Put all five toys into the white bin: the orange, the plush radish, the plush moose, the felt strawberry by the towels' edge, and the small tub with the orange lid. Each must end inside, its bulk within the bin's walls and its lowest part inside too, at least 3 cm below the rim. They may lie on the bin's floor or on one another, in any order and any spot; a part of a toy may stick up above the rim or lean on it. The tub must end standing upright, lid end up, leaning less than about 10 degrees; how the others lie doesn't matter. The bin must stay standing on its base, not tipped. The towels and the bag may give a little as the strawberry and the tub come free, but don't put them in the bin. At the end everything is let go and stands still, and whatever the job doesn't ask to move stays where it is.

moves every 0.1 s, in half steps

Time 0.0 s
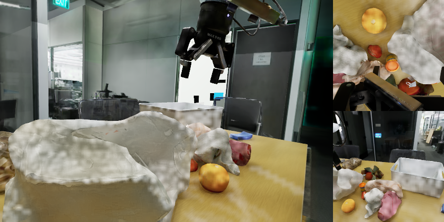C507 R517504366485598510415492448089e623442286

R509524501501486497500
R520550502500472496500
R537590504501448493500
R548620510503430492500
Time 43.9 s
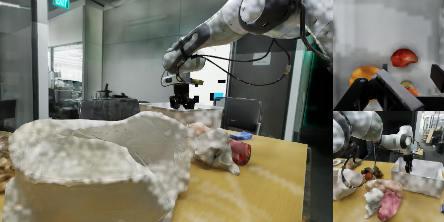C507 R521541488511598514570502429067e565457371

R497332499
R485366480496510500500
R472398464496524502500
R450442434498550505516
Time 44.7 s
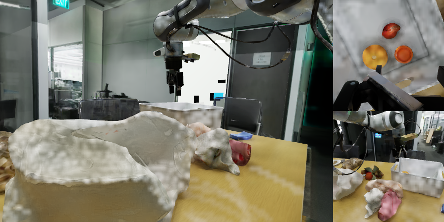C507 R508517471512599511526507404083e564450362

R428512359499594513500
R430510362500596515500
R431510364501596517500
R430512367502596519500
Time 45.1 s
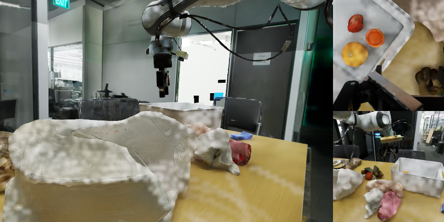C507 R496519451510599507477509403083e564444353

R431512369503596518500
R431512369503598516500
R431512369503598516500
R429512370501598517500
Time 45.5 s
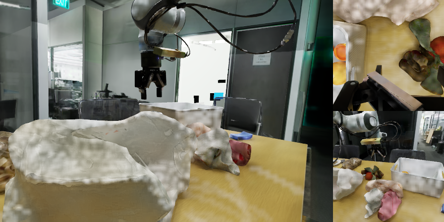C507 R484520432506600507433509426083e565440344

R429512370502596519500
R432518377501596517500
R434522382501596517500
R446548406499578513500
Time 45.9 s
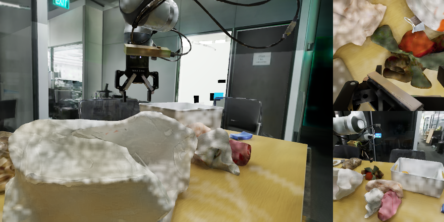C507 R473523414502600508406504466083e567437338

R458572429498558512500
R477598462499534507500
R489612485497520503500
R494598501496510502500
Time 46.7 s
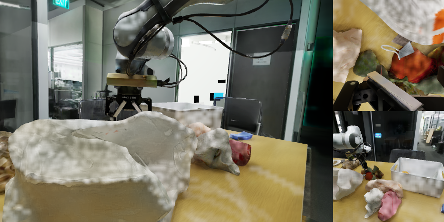C507 R469544406500600508401501485083e564438338

R492502512
R493502509
R492502508
R489502505
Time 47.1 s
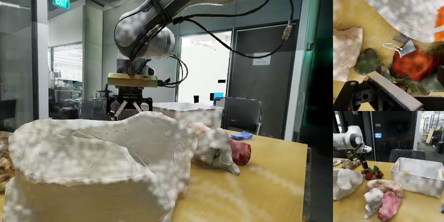C507 R470544407500600508401501486083e564438338

R488502503
R489502500
R493502499
hold
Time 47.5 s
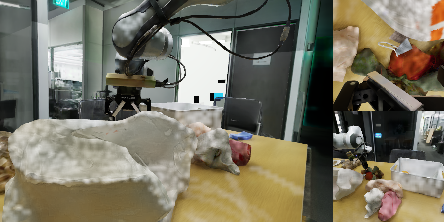C507 R468544407499600508401500486083e562439338

hold
R504498498
R506498499
R506498498
R506498498
R505498496
R505498496
R504498498
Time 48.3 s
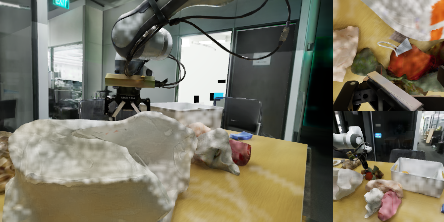C507 R468545408499600508401500486083e562439339

R504498498
hold
hold
R500520504501500502500
R498542512503502503500
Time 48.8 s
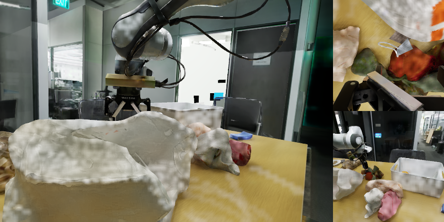C507 R468545407500600507401501486083e562439339

R496566517505504502500
R492588523508504503500
R492596521507504501500
R491596519505504502500
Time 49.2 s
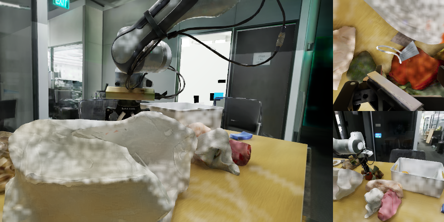C507 R469555409500600508401501486083e559442341

R492582517505504502500
R493570514506504504500
R494546511506504504500
R495528509504504505500
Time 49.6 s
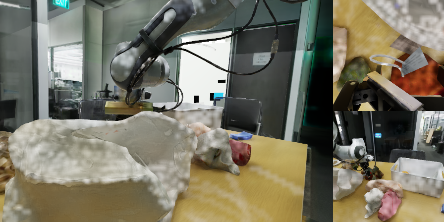C507 R468564410501600509401502486083e554445343

R495514509504504505500
R496508506504504505500
R496508506504504505460
R496508506504504505460
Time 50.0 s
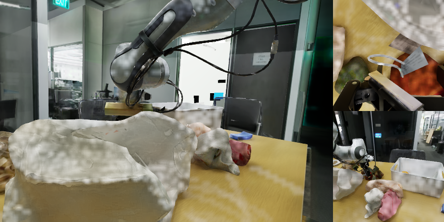C507 R468564411500600509401501486076e554445343

R500508504503504503460
R502508504503502501460
R503508501502502499460
R504506500502500499460
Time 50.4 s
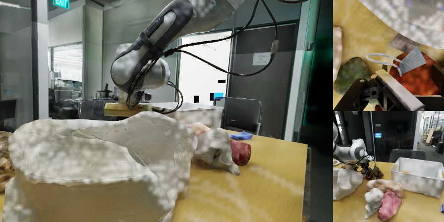C507 R467565411498599510401500488067e554445343

R504506500502500499460
R504506500
R504506498
R504506498
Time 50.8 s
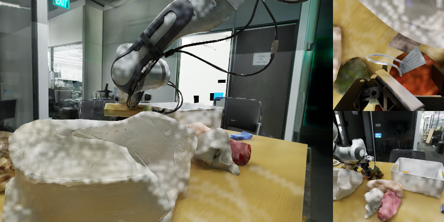C507 R467565411498599511401500488067e554445343

R504506498
R505482496
R504460494
R505426491
R506396489
R507356486
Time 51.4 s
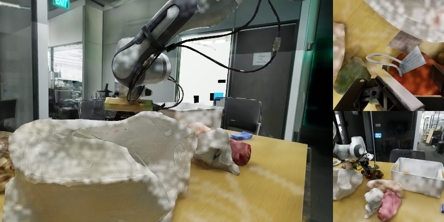C507 R467558412497599512401499488067e557443341

R507328486
R506314484
R505312482
R504332483
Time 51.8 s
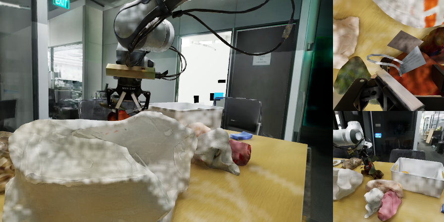C507 R467534411497599512401498489067e565438337

R504352483
R503388486498498494490
R502414488498498494490
R501446491498498494490
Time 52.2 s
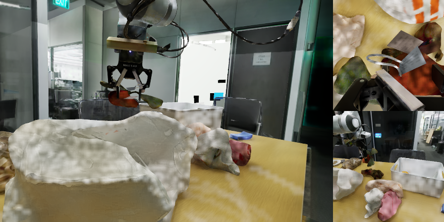C507 R468519410497599512401498489067e568436335

R501466491498498494490
R500478489498498494490
R500480489498496494490
R500480489498496494490
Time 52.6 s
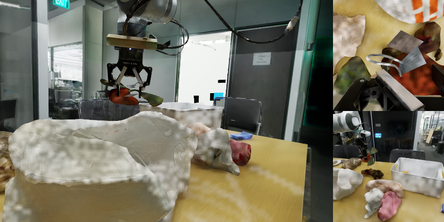C507 R468517410497599511401499489067e568436335

R501480491
R499482492
R498488496
R498496501
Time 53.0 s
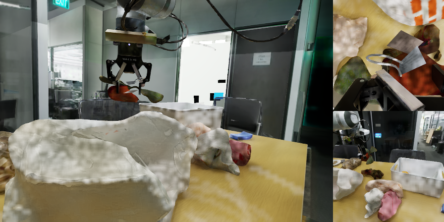C507 R468515409499599511401500488067e568436335

hold
R500504504
R500506504
R502504504
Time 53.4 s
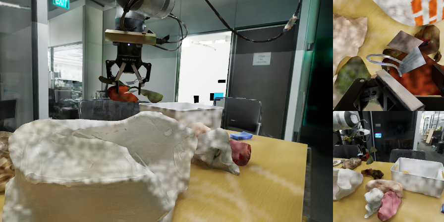C507 R468515409499599510401501488067e568436335

R502500504
hold
hold
hold
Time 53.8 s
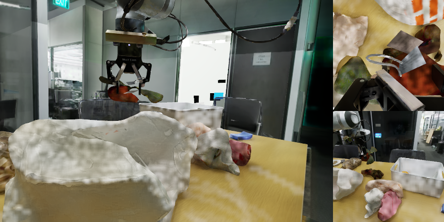C507 R468515409499599511401501487067e568436336

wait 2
R514500518500494500490
R532500539500486500490
R558500573500474500490
R578500599499466498490
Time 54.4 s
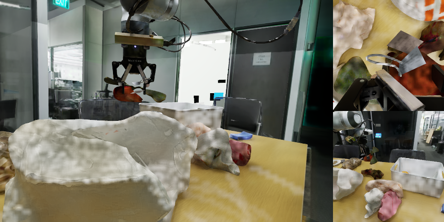C507 R473515416500599511402503479067e569436337

R594500618499458498490
R598500628498454501490
R595500629498452501490
R591500631497450503490
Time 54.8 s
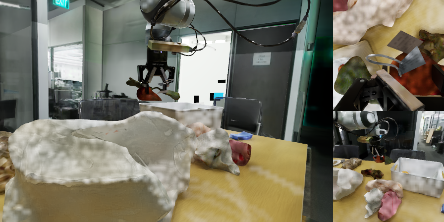C507 R491514436501599511410506456067e571437341

R585504633499450503490
R583506636499448503490
R582506639498448501490
R580506640498450501490
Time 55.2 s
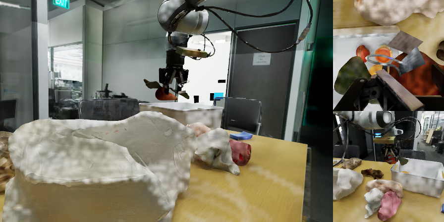C507 R508514456500599510425507434067e571439348

R581506642500450500490
R582504641497450499490
R585504642497448499490
R584502645497448499490
